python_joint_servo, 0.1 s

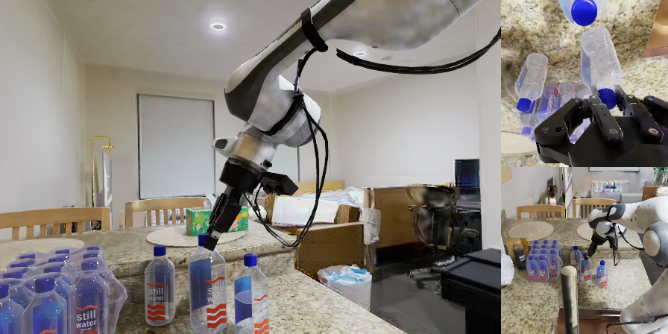R joints 5 -20 -5 -140 30 130 -78, 486 83 225, 21 41 -89, -87 49 2, 28. Camera 37 403 360, 72 -70 1, -70 -72 -2
arm.servo_j([0.093, -0.344, -0.092, -2.445, 0.530, 2.262, -1.356])
arm.gripper.move(0.028)

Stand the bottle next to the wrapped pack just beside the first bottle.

arm.servo_j([0.093, -0.375, -0.105, -2.535, 0.557, 2.321, -1.414])
arm.gripper.move(0.000)
